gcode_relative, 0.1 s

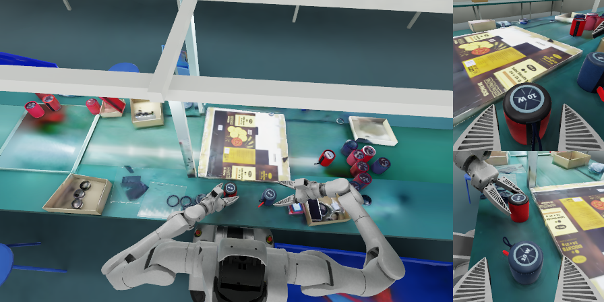R 411 -202 121, 13 73 -68, 98 -18 0, 118. L 422 54 64, 66 -48 -57, -59 -81 0, 105. Camera -106 44 1336, 53 3 -85, 9 -100 2

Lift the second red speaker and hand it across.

T1 G91 G1 X0.0 Y0.0 Z0.0 A0.0 B0.0 C0.0 S119.9
T2 G91 G1 X-1.0 Y0.5 Z1.0 A0.0 B0.0 C0.0 S94.3
